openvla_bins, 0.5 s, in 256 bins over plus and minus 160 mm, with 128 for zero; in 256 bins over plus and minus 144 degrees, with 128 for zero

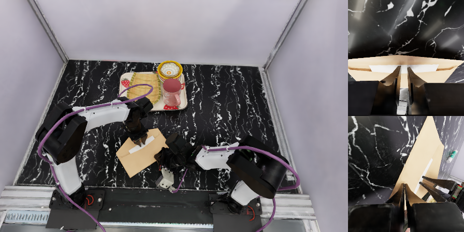R -76 180 884, -74 35 57, -66 -51 -54, 0. L -148 118 922, -4 48 87, 80 -50 32, 12. Camera 870, 2 -52 -86

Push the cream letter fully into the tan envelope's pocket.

128 128 128 128 128 128 0 113 102 110 129 128 128 0
